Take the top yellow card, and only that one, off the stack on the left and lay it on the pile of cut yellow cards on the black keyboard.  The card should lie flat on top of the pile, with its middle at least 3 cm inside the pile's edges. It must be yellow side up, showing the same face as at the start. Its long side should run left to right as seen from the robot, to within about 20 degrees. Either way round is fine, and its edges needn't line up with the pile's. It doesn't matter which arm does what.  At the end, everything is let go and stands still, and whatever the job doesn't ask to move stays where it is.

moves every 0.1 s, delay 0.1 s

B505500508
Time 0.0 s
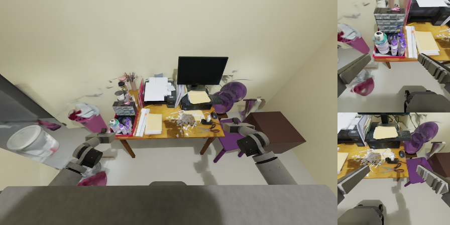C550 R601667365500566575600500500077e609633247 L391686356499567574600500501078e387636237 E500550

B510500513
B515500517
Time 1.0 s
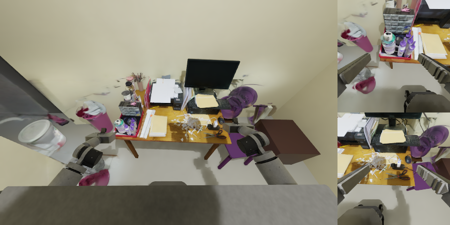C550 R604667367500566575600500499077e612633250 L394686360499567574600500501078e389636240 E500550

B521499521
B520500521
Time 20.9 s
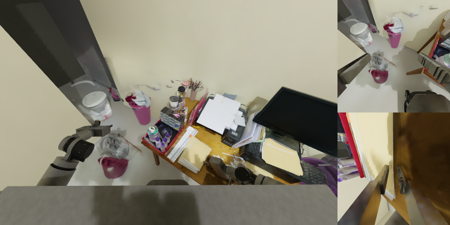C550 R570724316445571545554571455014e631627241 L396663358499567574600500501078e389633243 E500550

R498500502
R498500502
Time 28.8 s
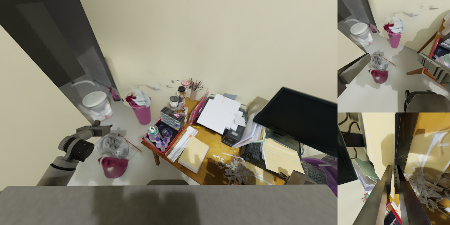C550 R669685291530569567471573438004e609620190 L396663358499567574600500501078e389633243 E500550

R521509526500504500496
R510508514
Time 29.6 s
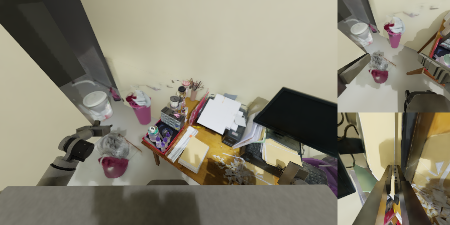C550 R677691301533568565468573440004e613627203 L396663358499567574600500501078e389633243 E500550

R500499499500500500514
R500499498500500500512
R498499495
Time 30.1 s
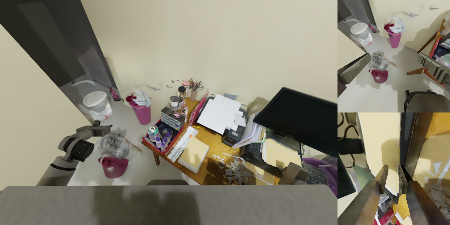C550 R676691299533569565468573439016e612626201 L396663358499567574600500501078e389633243 E500550

R492491484
R489482478
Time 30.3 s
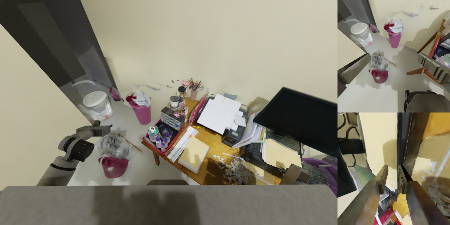C550 R675689297533568565468573439016e611625198 L396663358499567574600500501078e389633243 E500550

R487473474
R487469474
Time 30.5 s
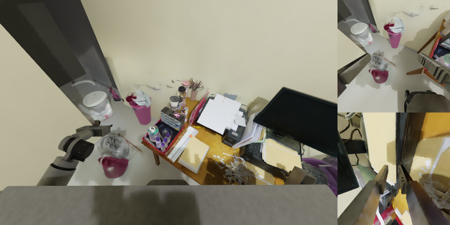C550 R673684292534568565468573440016e609622193 L396663358499567574600500501078e389633243 E500550

R488467476
R493482486
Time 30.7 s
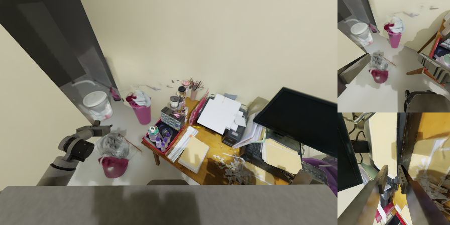C550 R670675286533568565468573440016e606618187 L396663358499567574600500501078e389633243 E500550

R498497496
hold
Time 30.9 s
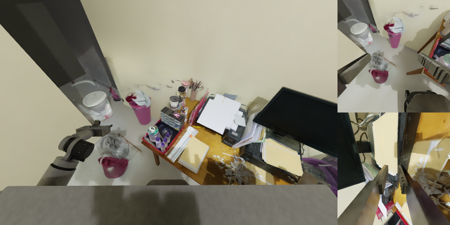C550 R669674285534568565468573439016e605616185 L396663358499567574600500501078e389633243 E500550

hold
hold
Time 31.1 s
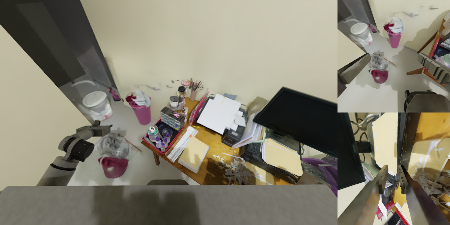C550 R669674285533568565468573439016e605616185 L396663358499567574600500501078e389633243 E500550

hold
hold
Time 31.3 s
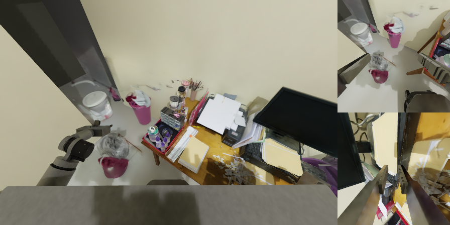C550 R669674285533568565468573440016e605616185 L396663358499567574600500501078e389633243 E500550

hold
hold
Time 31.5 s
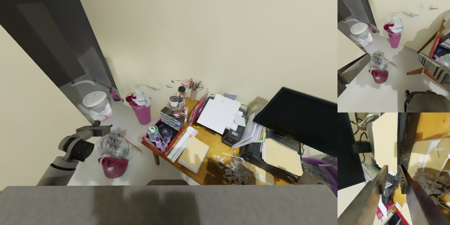C550 R669674285533568565468573440016e605616185 L396663358499567574600500501078e389633243 E500550

hold
hold
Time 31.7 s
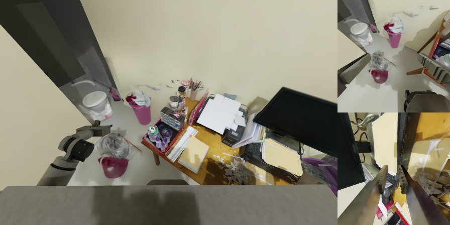C550 R669674285533568565468573440016e605616185 L396663358499567574600500501078e389633243 E500550

hold
hold
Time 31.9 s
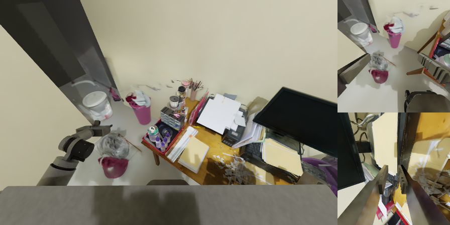C550 R669674285533568565468573440016e605616185 L396663358499567574600500501078e389633243 E500550

hold
hold
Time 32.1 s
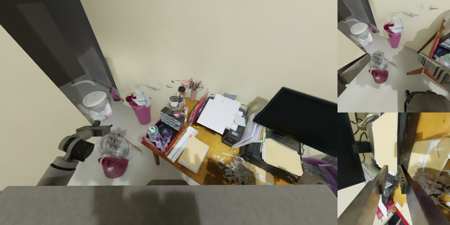C550 R669674285533568565468573440016e605616185 L396663358499567574600500501078e389633243 E500550

done
